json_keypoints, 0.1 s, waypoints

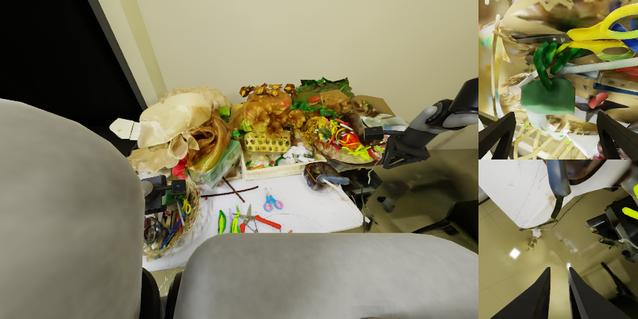R 390 -409 214, -1 1 -100, 89 -46 -1, 16. L 350 340 76, 34 -1 -94, -92 -20 -33, 73. Base. Camera 63 61 574, 69 0 -72, 0 -100 0
{"right": {"points": [390.7, -409.6, 333.9, 373.8, -400.1, 214.1, 406.1, -416.9, 213.7]}, "left": {"points": [309.2, 341.1, 188.3, 307.7, 330.2, 60.0, 393.3, 349.2, 91.2]}, "base": [0.0, 0.0, 0.000]}

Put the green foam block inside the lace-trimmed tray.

{"right": {"points": [390.2, -408.9, 333.2, 373.7, -399.6, 213.3, 406.8, -416.2, 213.2]}, "left": {"points": [313.1, 342.5, 185.2, 310.1, 331.1, 56.7, 397.4, 350.4, 87.9]}}
